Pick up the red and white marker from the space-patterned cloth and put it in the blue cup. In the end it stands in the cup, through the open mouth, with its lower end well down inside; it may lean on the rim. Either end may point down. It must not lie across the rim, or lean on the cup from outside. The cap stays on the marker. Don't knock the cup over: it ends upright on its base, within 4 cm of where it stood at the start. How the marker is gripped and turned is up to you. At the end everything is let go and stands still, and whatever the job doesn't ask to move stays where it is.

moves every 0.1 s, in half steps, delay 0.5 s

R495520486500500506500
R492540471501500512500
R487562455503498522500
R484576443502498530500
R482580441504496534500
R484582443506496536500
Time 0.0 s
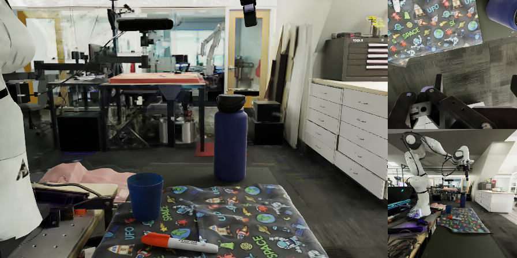C512 R529489416517598509518488598088e400414388

R484578445506496536500
R485574449506496536500
R489572451506496536500
R491570451508496537500
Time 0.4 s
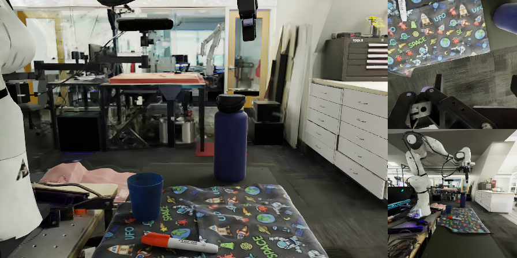C512 R527498410508599508520490597088e404414388

R493570451508496537500
R495572450506496536500
R495574450506496536500
R495574450506496536500
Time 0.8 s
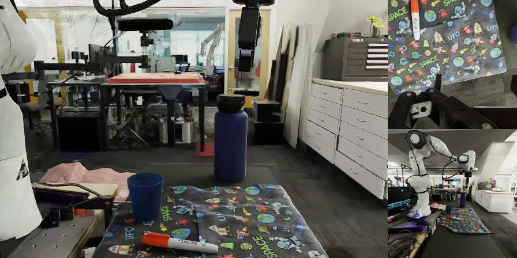C512 R523511401491599510521493598088e413414387

R496574448504496536500
R496574446503496538500
R498574446503496538500
R498576444501494538500
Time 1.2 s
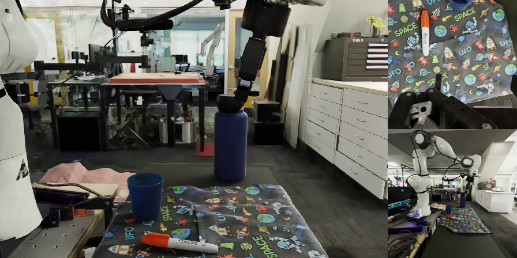C512 R520523394474596512521494597088e426415385

R500580444501494538500
R500580444502494536500
R499578448504494536500
R501572450502494534500
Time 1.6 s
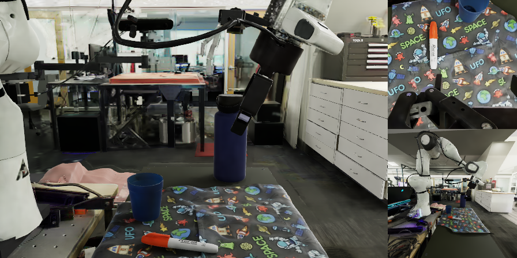C512 R518536388459590515523495597088e440419383

R503562454502494532500
R505550460502494526500
R508532468501496520500
R508524470501496516500
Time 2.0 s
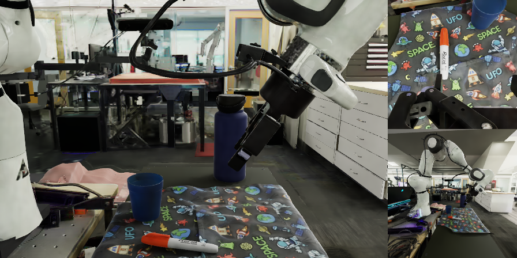C512 R516548382444581516522497597088e454426380

R506516472499496514500
R506512474499496512500
R504510476499496510500
R503508478499494510500
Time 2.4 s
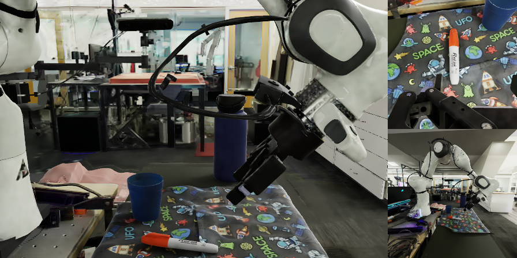C512 R514559377433572516522498598088e466436378

R501508478499494510500
R501508478501496510500
R503506478501496510500
R503502478499496508500
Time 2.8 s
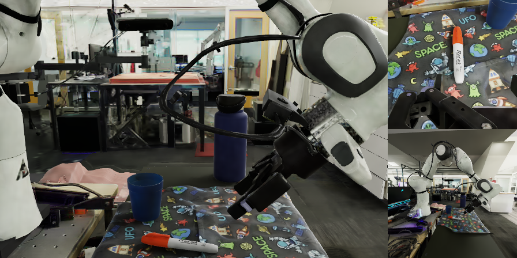C512 R515563375430569517522499597088e471440377

R505498480500496506500
R503492484500496504500
R503490484
R503488486
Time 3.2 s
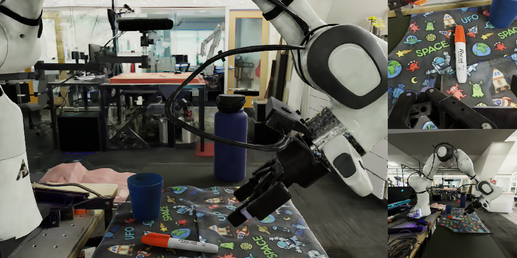C512 R514566374427566517522499598088e473444376

R501488486
R503492488
R503496490
R500500494
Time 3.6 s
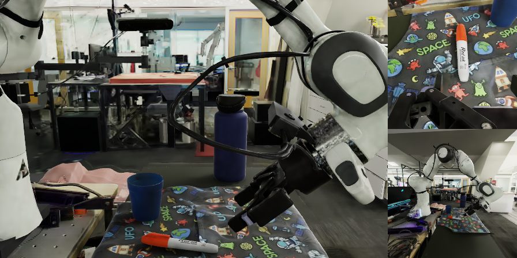C512 R514568374426565517522500598088e475445376

hold
hold
hold
hold
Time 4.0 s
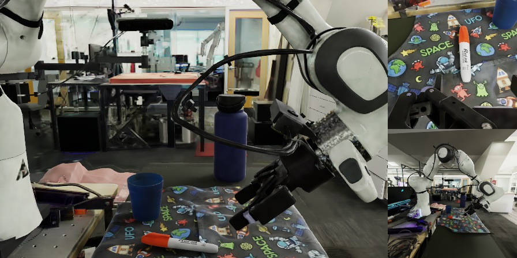C512 R515566372425565516520500598088e475445376

hold
hold
R486508505500500500460
R472520506500500500460
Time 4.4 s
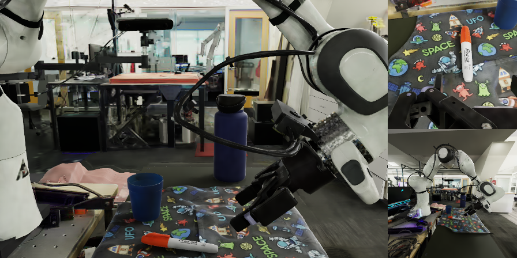C512 R515566371425564515520500598088e475446376

R453538509500498500461
R441550512500498500470
R445552512498498498479
R451550511498500496488
R461544509498500494500
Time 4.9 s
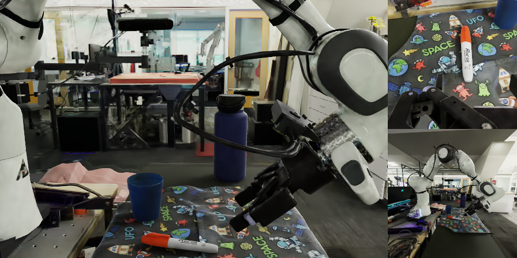C512 R514566372425564516520500598081e475446376

R469538510498500494500
R473534510498500494500
R477530509498500494500
R479528509
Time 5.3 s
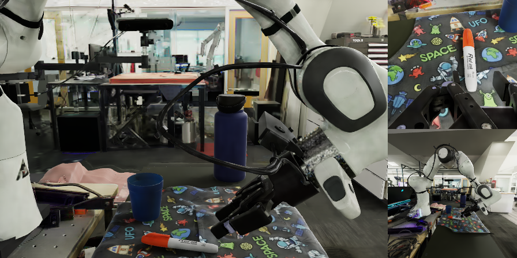C512 R508572372423562516520500598048e475446376

R481526509
R483524509
R485526509
R487522509
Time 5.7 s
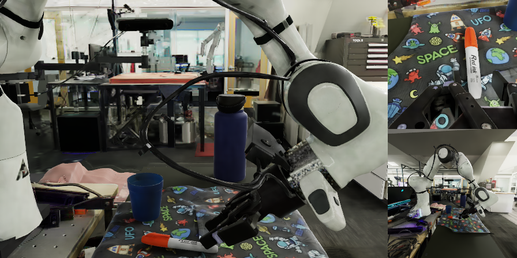C512 R504576373423562515520500598046e475446376

R489518509
R491514507
R493510508
R495510508
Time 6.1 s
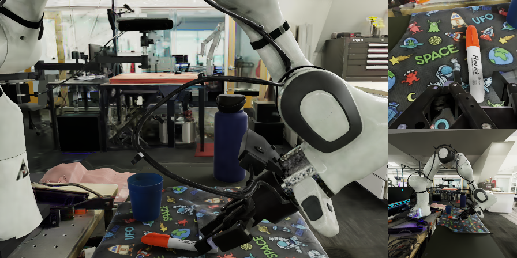C512 R502579373423562515520500598046e476446376

R493506508
R493502508
R496496506
R500492502
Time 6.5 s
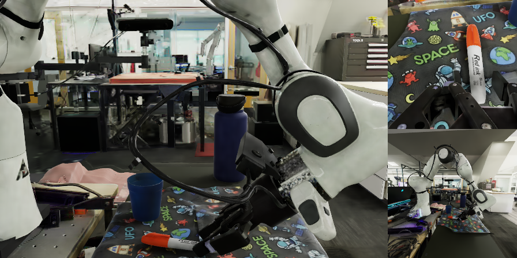C512 R502580373423562515520500598046e476447375

R500492502
R500494500
R500496502
hold
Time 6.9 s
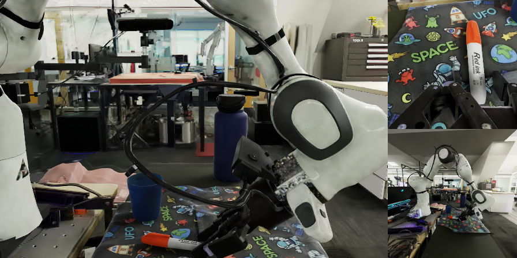C512 R501582374424564515519500598046e476447376

hold
hold
hold
R502502500500500500460
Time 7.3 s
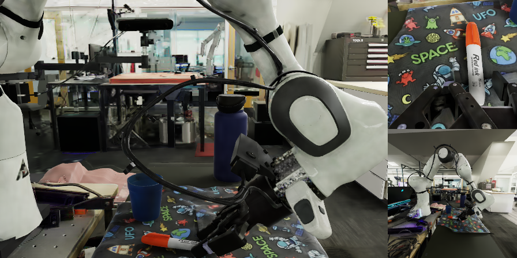C512 R501581374425564515519500598046e475446376

R502502500500500500460
R502502500500500500460
R502502500500500500466
R502502500500500500475
R502502500500500500481
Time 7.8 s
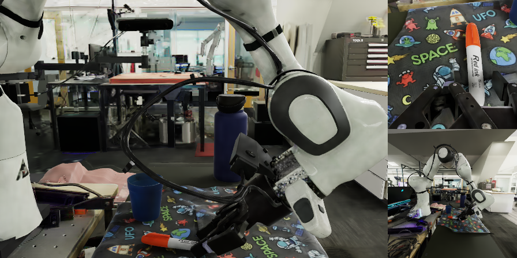C512 R501581374425564515519500598045e475445376

R502502500500500500481
R500500500500500500481
R500500500
hold
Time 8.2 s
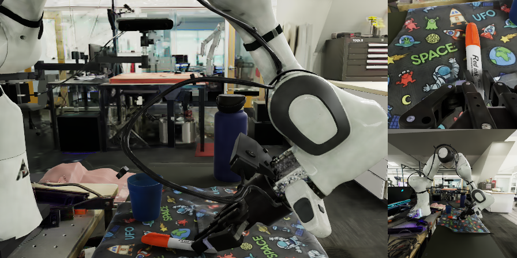C512 R501581374425565515519500598020e475445376

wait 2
R500478500496504500490
R500456500492508497490
R500436502483520491490
R498420506477528486490
R491414509471534482490
R487416511469538480490
R481420513467540480490
R479426517467540480490
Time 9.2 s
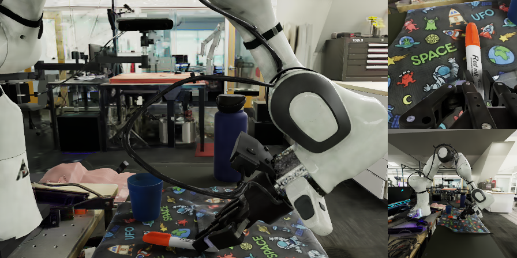C512 R501581374425565515520501598020e475445376

R479430521465540480490
R478432523465538480490
R478432525467538478490
R476432524467538478490
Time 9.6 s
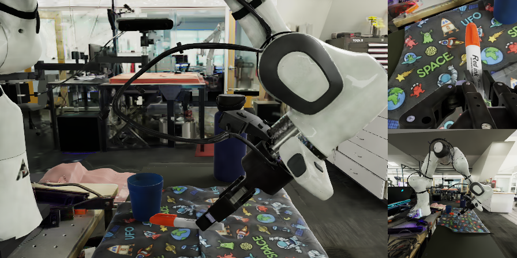C512 R503570374433573515537514592020e465435377

R474432522467538478490
R472434522465538478490
R471436520465538480490
R469438520463536479490
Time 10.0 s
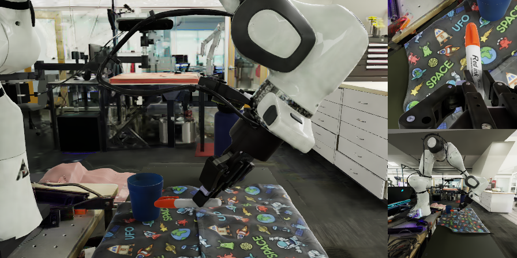C512 R502561376444582513556525579020e452425380

R466440522463534479490
R466442526463534479490
R464446528463534477490
R462448530463534477490
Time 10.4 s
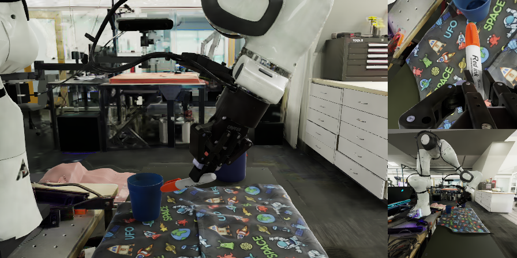C512 R501552380455589510573531561020e437418383

R458454529463534477490
R456456529463534477490
R454462529463534477490
R452466529465534478490
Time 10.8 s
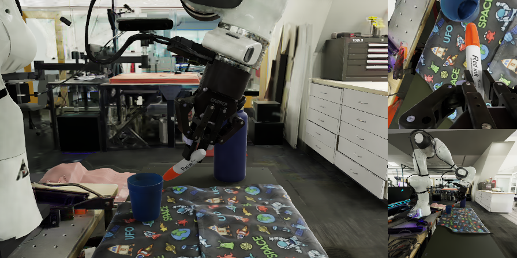C512 R498544384464593501586533540020e423414385

R450470529465534480490
R448474529465534480490
R444478528463534479490
R442480526463534481490
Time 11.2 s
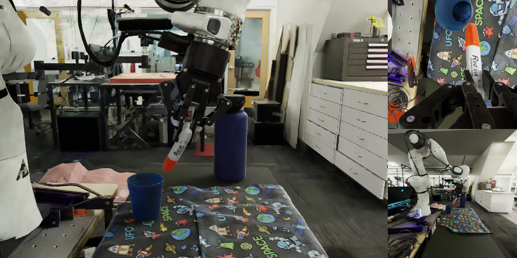C512 R494539389471595491593530519020e410413386

R440482522465532484490
R447484518467528486490
R453484513473524488490
R468484506480514493490
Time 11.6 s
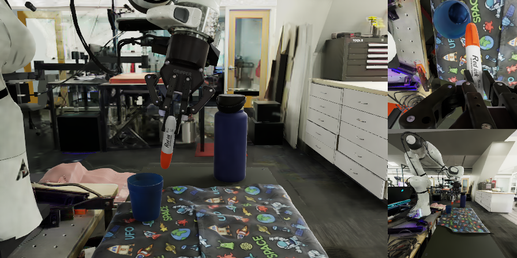C512 R487535395479595479598520494020e397415389

R474486504486510497490
R476488504490506499490
R476488506492506499490
R473490508492504499490
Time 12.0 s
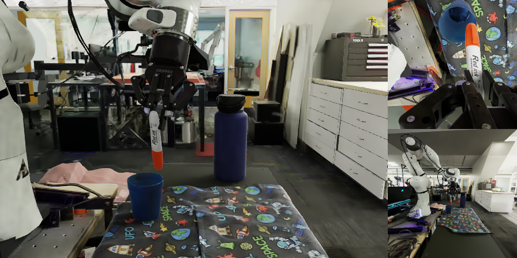C512 R480535400483593466596508474020e390416392

R473490510492504499490
R471490512492502499490
R475488512
R479488511
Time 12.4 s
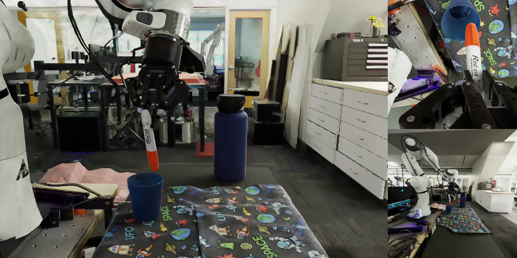C512 R477535401484591461594503467020e387417393

R484486507
R485488507
R485488507
R489490507
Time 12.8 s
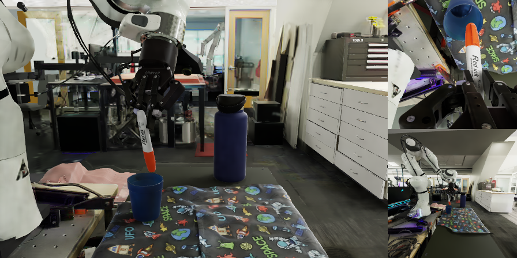C512 R475535402484590458593499464020e386417393

R493492508
R498494506
R500496504
hold
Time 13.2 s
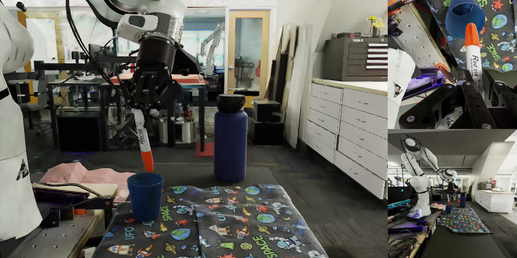C512 R474535402485589457593498464020e385418393

hold
hold
hold
hold
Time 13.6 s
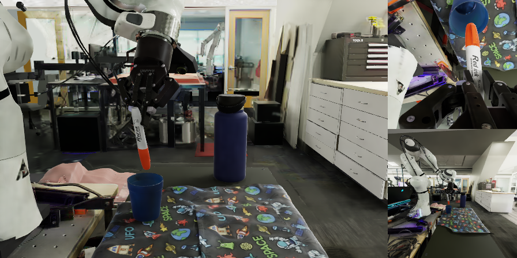C512 R472534402485589456593499464020e384418392

hold
hold
hold
hold
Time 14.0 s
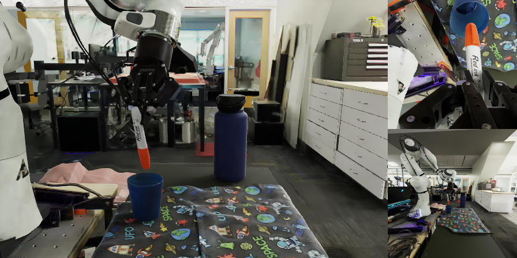C512 R472533402484589457593499464020e384418392

R500522500
R498540498
R500568498
R502588498
R502590496
R502584494
R507574492496502496490
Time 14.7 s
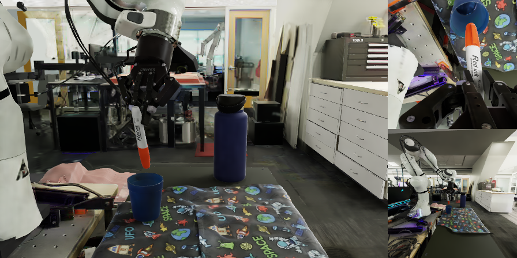C512 R472533402484589457593500464020e385418392

R509562491494502494490
R511554489495500492490
R511546489495498492490
R511540489495498492490
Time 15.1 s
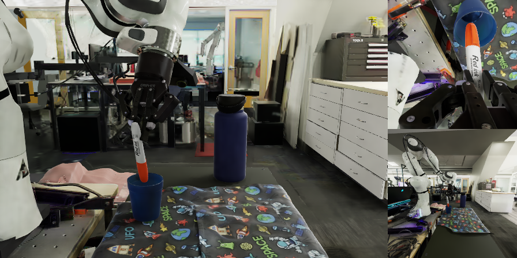C512 R471543403481589459593503464020e391416393

R509536489495498492490
R509534489495498492490
R509534489497498492490
R509532489497498492490
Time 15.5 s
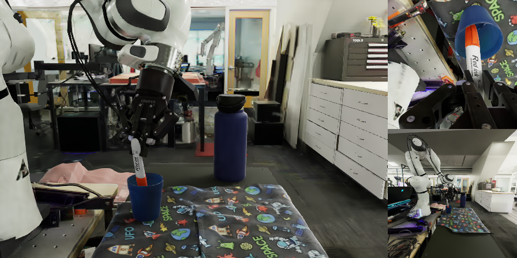C512 R471550404480589460593504463020e398415395

R507528488497498492490
R507522488495498492490
R507516490495498492490
R509514491495498492490
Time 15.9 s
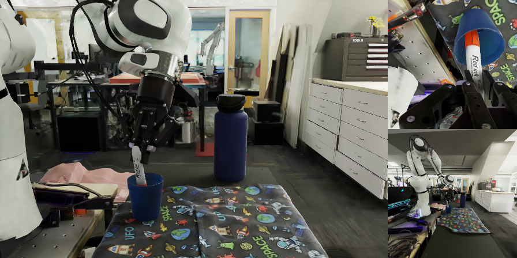C512 R471553404480589459593504463020e402414395

R509512491497496492490
R509512491497496492490e495502512
R505512490496498494490
R503508492
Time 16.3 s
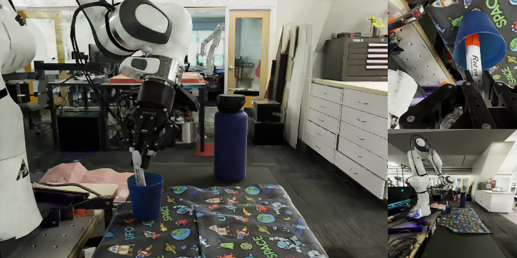C512 R471556403480589459593504463020e405414396

R500504494
hold
hold
hold
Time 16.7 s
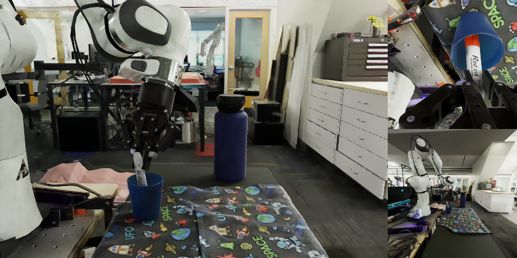C512 R472556403482589458593502464020e405414396

hold
R502498500500500500531
R502498500500500500531
R502498500500500500530
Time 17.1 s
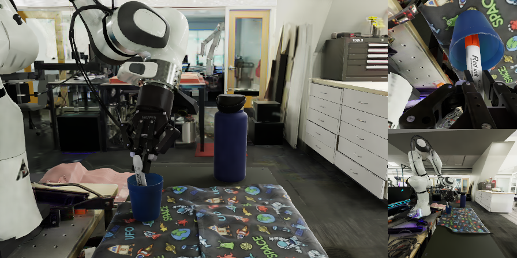C512 R472557402483589457593500464020e405414397

R500498502500500500522
R500498502500500500513
R500498502500500500505
hold
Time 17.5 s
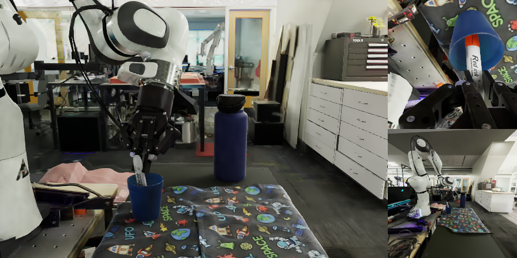C512 R472557402483589457593500464024e405414397

hold
hold
hold
hold
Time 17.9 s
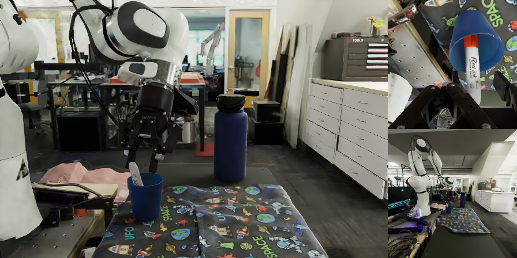C512 R472557402483589457593500464050e405414397

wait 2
R503478508500500500538
R507458515500500500538
R508418525500500500536
R504386532502500502527
R502374532502498502518
R498376526504498502510
R493414516504498504500
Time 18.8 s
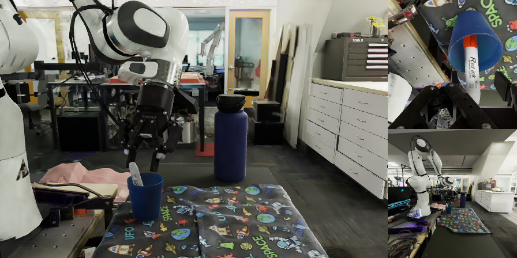C512 R473557402484589457593500464057e404415397

R487452507506500506500
R484482505505500508500
R484496503507500511500
R484500505507500511500
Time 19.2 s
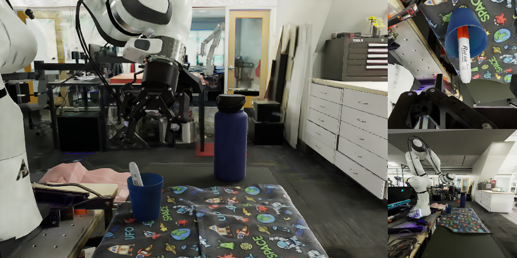C512 R476543406485588456593497463087e396416397

R484500505507500511500
R488500505505500508500
R492500503
R498500504
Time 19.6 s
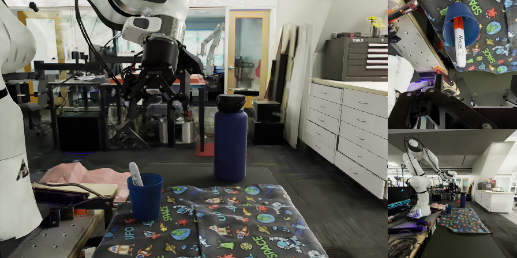C512 R476535407487588455593495464088e388417396

hold
hold
hold
hold
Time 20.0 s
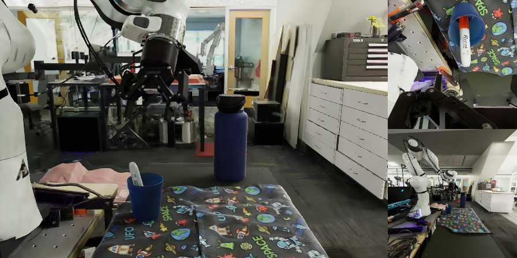C512 R475535407484589457593499464088e388417395

hold
hold
hold
hold
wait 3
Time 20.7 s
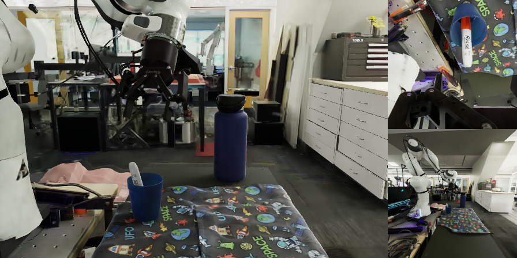C512 R474535407483589458593501464088e388417395

hold
hold
